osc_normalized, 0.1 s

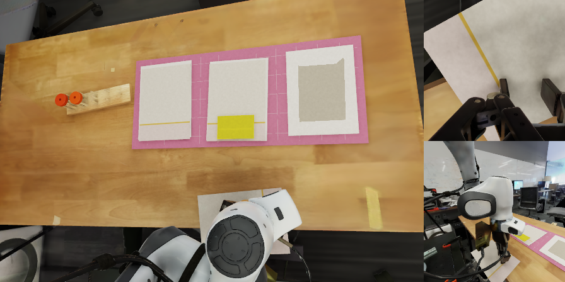R 357 -115 15, 1 5 -100, 34 94 5, 37. Camera 425 -196 706, 15 26 -95, 2 -96 -26

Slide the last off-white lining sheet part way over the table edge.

[-0.002, -0.005, 0.025, 0.004, 0.022, 0.004, 0.13]
